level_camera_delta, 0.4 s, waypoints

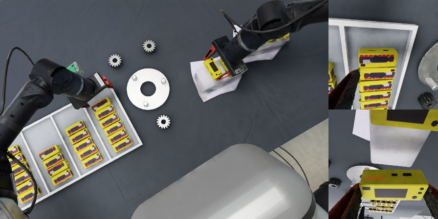R 137 791 260, -42 89 -19, 52 6 -85, 60. L -191 841 188, 23 97 4, 79 -21 57, 86. Camera 919, 0 98 18, 100 0 0

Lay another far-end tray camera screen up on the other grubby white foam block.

R504502502502502494487 L499507499499504507501
